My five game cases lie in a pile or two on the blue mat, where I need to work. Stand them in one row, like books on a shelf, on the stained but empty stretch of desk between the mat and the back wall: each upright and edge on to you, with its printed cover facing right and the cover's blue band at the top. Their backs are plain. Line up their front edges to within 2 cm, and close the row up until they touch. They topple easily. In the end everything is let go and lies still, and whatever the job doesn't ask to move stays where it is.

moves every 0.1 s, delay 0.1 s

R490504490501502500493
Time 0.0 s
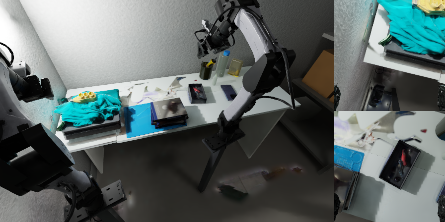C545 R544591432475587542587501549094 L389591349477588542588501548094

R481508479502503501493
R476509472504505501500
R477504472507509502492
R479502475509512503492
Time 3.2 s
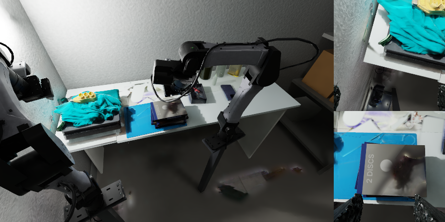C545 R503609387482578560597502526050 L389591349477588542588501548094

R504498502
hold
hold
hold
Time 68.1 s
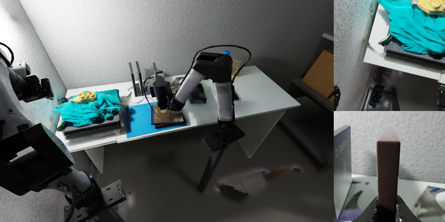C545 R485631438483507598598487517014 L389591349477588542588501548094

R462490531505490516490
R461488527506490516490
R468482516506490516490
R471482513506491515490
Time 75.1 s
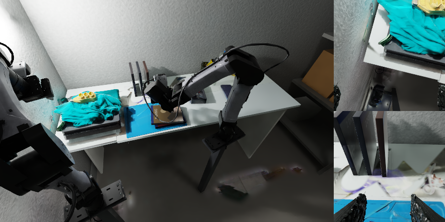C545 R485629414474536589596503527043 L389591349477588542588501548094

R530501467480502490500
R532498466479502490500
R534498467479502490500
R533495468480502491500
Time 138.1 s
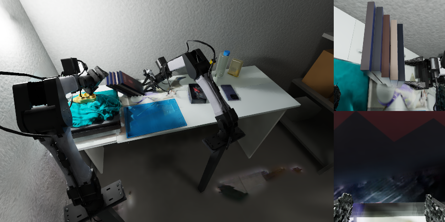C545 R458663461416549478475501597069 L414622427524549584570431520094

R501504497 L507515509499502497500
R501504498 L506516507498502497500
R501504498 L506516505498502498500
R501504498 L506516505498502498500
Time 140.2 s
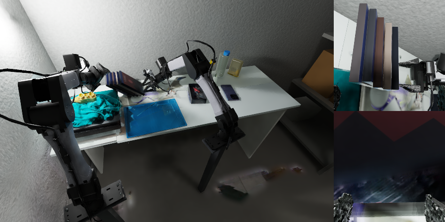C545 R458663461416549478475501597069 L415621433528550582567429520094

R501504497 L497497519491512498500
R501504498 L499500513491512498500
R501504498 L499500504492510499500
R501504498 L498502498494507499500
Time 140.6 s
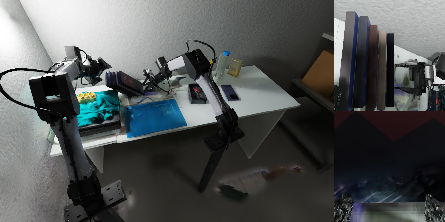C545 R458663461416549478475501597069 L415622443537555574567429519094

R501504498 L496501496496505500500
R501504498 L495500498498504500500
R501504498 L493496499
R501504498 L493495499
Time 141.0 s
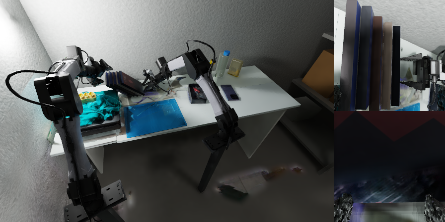C545 R458663461416549478475501597069 L416626443541560569567429521094

R501504498 L493494498503502501500
R501504498 L492494500503501501500
R501504498 L492497500503501501500
R501504497 L492497500503501501500
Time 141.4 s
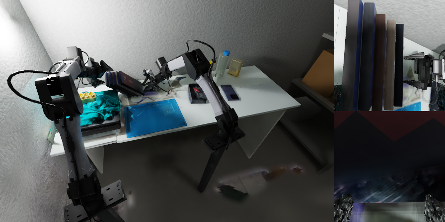C545 R458663461416549478475501597069 L416627443542560568567429522094

R501504498 L492495500504501501500
R501504498 L492494500504501501500
R501504498 L492493500504501501500
R501504497 L492493500504501501500
R501504497 L492493500504501502500
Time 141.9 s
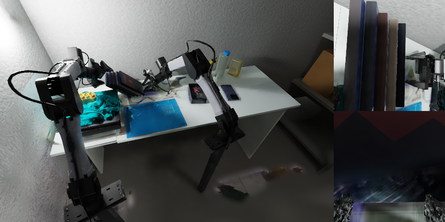C545 R458663461416549478475501597069 L415628443542560568567429522094

R501504498 L493494501504501502500
R501504498 L497494501503501501500
R501504498 L500494501
R501504498 L502495501
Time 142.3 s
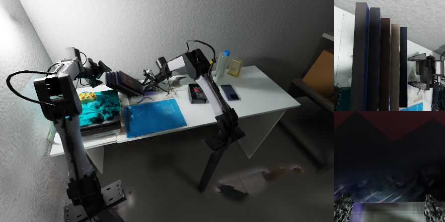C545 R458663461416549478475501597069 L413627443542559569568429520094

R501504498 L501496500
R501504498 L501496500
R501504498 L501497500
R501504497 L501497500
R501504498 L500497500
R501504498 L501497500
R501504498 L501497500
R501504497 L501497500
R501504498 L500497500
R501504498 L500497500
R501504498 L500497500
R501504498 L500498500
R501504498 L500497500
R501504498 L501498500
R501504498 L500497500
R501504498 L500498500
R501504498 L501501500
R501504498 L502504500
R501504498 L504507501
R501504497 L505510501
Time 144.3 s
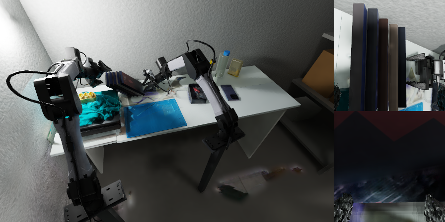C545 R458663461416549478475501597069 L413627443542559569568429519094

R501504498 L508513502
R501504498 L511513503
R501504498 L513511504
R501504498 L514509504
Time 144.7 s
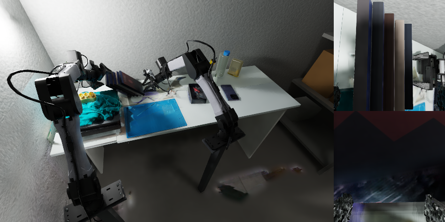C545 R458663461416549478475501597069 L415631443543559568567429519094

R501503498 L511508504
R501504498 L506505504
R501504498 L505504504501497502500
R501504498 L505505504501497502500
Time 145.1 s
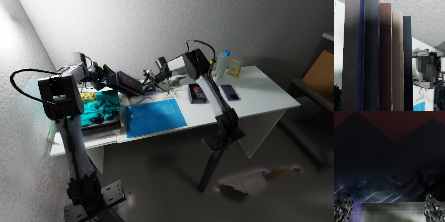C545 R458663461416549478475501597069 L418633444544558568567428518094

R501504498 L507508503500497502500
R501504498 L507506503
R501504498 L505503503
R501504498 L502502502
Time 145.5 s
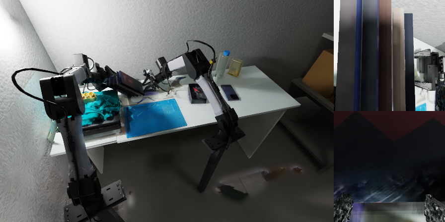C545 R458663461416549478475501597069 L420635445544558568567428518094

R501504497 L500501501
R501504497 L500502501
R501504498
R501504498
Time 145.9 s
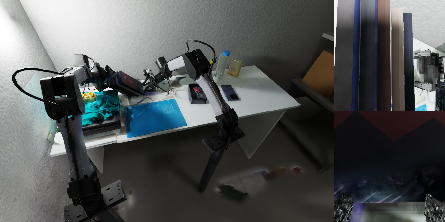C545 R458663461416549478475501597069 L420635445543558569567428518094

R501504498
R501504498 L501498500
R501504498 L501496501
R501503498 L500494500
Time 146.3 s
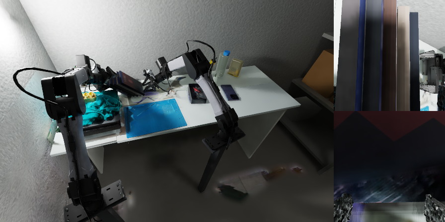C545 R458663461416549478475501597069 L420637445541560569568429520094

R501504498 L499494500
R501504497 L500495500
R501504498 L500498500
R501504498
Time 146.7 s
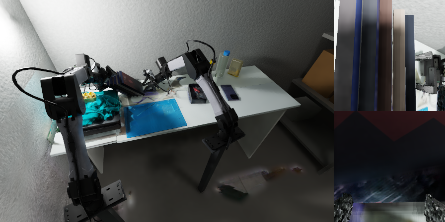C545 R458663461416549478475501597069 L420635445541559570568429520094

R501504498
R501504497
R501504498 L502499500
R501504498 L504496500
R501504498 L506494501
R501503498 L507493502500500502500
R501504498 L508492502500499504500
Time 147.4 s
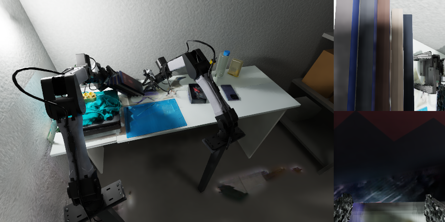C545 R458663461416549478475501597069 L421635445541559570568429520094

R501504498 L507490502500498506500
R501504498 L507489503501498508500
R501503497 L508488502501497509500
R500498497 L510488502501498510500
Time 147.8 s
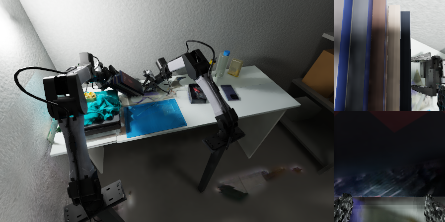C545 R458665461416550478475501597069 L423635446536561570571433521094

R500495498 L512488502501498511500
R500495498 L512489501501498511500
R500495498 L512490501501499511500
R500495498 L512491501501499512500
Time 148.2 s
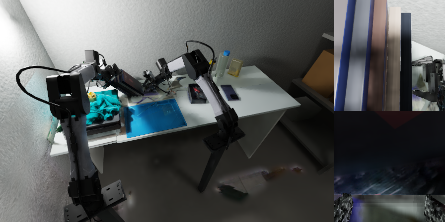C545 R459666461416550478475501597069 L426633447528564572576440523094

R500495498 L511491501501499512500
R500495498 L511492501501499512500
R500495498 L512492501501500512500
R500495498 L512492501502500512500
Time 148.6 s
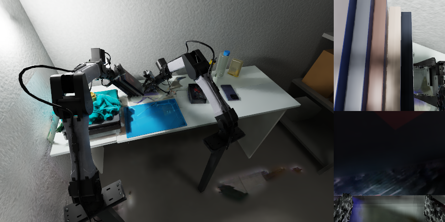C545 R459666461416550478475501597069 L429632448520565573582448525094

R500495499 L512492501502500513500
R500495499 L512492502502499513500
R499495499 L511493502502499513500
R499495499 L510493503502499513495
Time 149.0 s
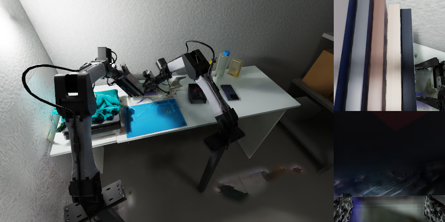C545 R459666461416550478475501597069 L433632449512566574586456525094

R500495499 L509493503502500513495
R499495499 L509493504503500513495
R499496499 L510492504503500513500
R499496500 L507492504503500510500
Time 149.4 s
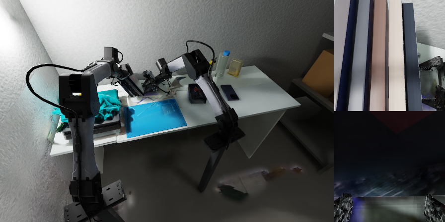C545 R459666461416550478475501597069 L436632449505567574590465526088

R499496500 L506492505503500509500
R499496500 L506493506503500510500
R499496500 L505493506504500509500
R499496500 L506493507504500510500
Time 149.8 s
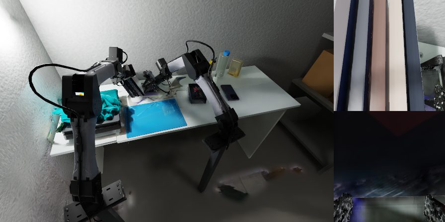C545 R459666461416550478475502597069 L439632449499567574592472526088

R499496501 L507494508504500510500
R499496502 L505494508504500509500
R500497502 L503495508504500507500
R500497502 L500496508503500505500
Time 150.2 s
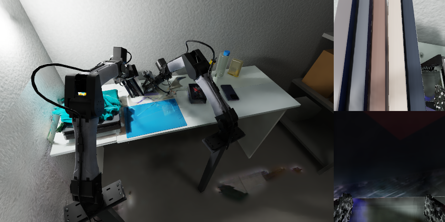C545 R459666460417550477475502597069 L441631449495566575594478526088

R500497502 L498496507503500504500
R500497502 L499497507503500503500
R500497502 L499497507502500503500
R500498502 L499498506502500502500
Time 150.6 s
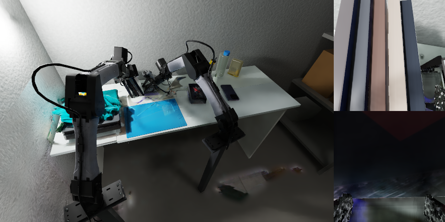C545 R459665460417550477475502597069 L441631449494565576594479525088

R500498502 L500499505
R500498501 L501502504
R500498502 L501504503
R500498501 L502505502
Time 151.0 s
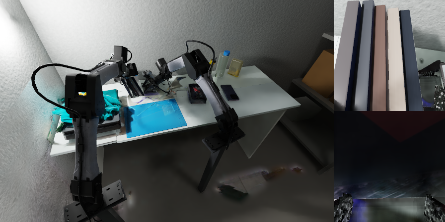C545 R459665460417550477475502597069 L440628451493563577595480525088

L501508501
L501510500
L501510500
L500509499
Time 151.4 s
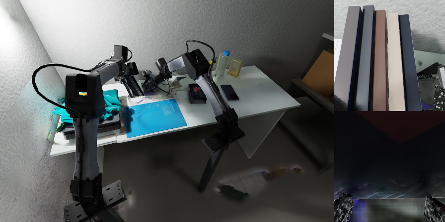C545 R458665460417550477475502597069 L441628451492562578595480525088

L501506499
L500502498
L500502498
L501502498
L501502498
L501502498
L501502498
L500502498
L500502498
L500502498
L500501499
R508499503 L500502499
R516498505 L500502499
R522497505 L500501499
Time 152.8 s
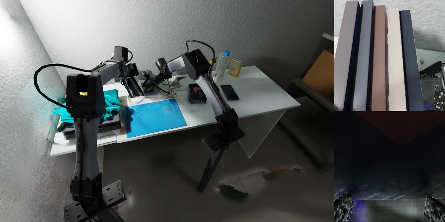C545 R459664460416550477475502597069 L441630451492563578595481525088

R529499505 L499502499
R533498496498504500500 L502502499499499502495
R533498486497507501500 L504502500499499504495
R531492476498512503500 L506503500498499505500
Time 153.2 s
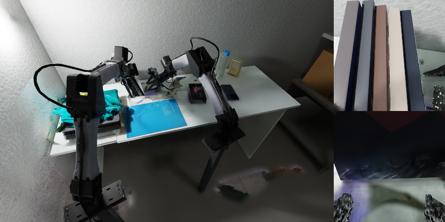C545 R467662462415549480478502597069 L441630451492563578595481525084

R526482480501516507500 L507503501498499506500
R515484492503514507500 L503502502499499505500
R512483498505517507500 L501501502499498506500
R514485497505520507500 L500501502499498507500
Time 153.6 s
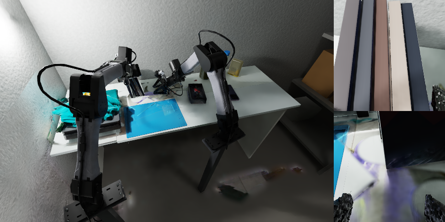C545 R476658451412545487489506599069 L444630451491563577595483525083

R517492484504525506506 L501501503499498508500
R511489485505527506506 L503500503499498508500
R503489487508530507510 L503500503498498508500
R496490485509531507507 L502501502498497508500
